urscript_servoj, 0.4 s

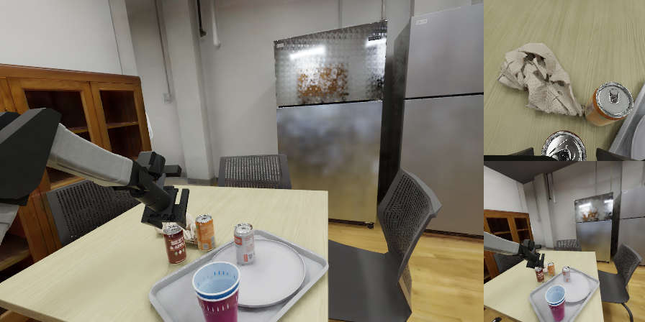R joints 3 122 89 -11 0 0, 544 28 117, 72 3 -69, 5 -100 0, 74. Camera -31 -349 452, 94 24 -23, 23 -97 -8
servoj([0.0524, 2.1301, 1.5580, -0.1884, 0.0030, 0.0006])
rq_move(0)

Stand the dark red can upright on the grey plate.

servoj([0.0522, 2.2051, 1.5629, -0.1333, -0.0017, 0.0013])
